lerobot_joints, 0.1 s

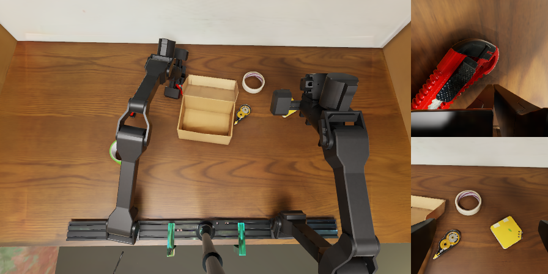R joints 0 70 75 -43 0 0, 356 -251 306, 78 0 -62, 0 -100 0, 86. L joints -12 149 125 -35 16 -88, 592 80 19, 43 -36 -83, 83 -21 52, 1. Camera 23 38 895, 33 -5 -94, -2 -100 4
{"right_j1.pos": 0.0, "right_j2.pos": 69.9, "right_j3.pos": 74.7, "right_j4.pos": -43.3, "right_j5.pos": 0.2, "right_j6.pos": -0.2, "right_grip.pos": 100, "left_j1.pos": -11.6, "left_j2.pos": 148.9, "left_j3.pos": 124.6, "left_j4.pos": -35.1, "left_j5.pos": 15.7, "left_j6.pos": -87.7, "left_grip.pos": 1}

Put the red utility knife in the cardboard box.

{"right_j1.pos": 0.0, "right_j2.pos": 69.9, "right_j3.pos": 74.7, "right_j4.pos": -43.3, "right_j5.pos": 0.2, "right_j6.pos": -0.2, "right_grip.pos": 100, "left_j1.pos": -11.3, "left_j2.pos": 148.0, "left_j3.pos": 123.5, "left_j4.pos": -36.0, "left_j5.pos": 14.7, "left_j6.pos": -87.3, "left_grip.pos": 2}
